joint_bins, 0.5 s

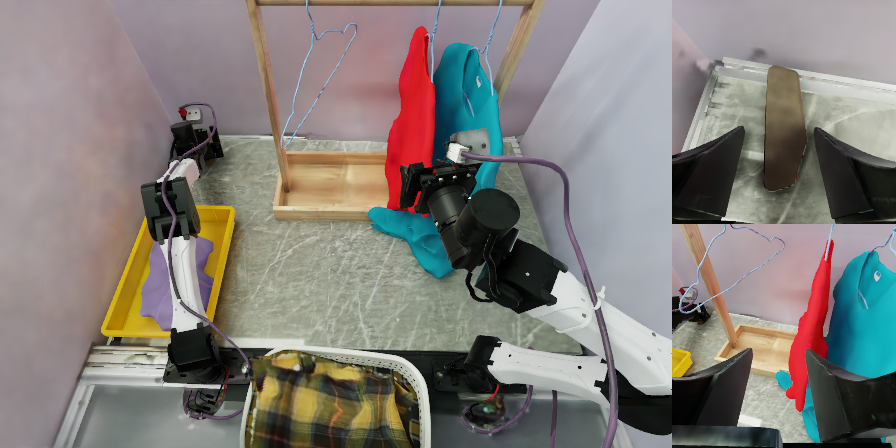R joints 58 52 65 -8 45 -3, 245 -133 425, 97 23 7, 23 -97 0, 61. L joints 14 155 125 6 4 1, 690 469 30, 90 15 -41, 18 -98 1, 74. Camera -185 -11 884, 56 4 -83, 3 -100 -2

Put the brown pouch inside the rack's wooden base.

128 128 128 128 128 128 182 127 141 130 141 126 128 219
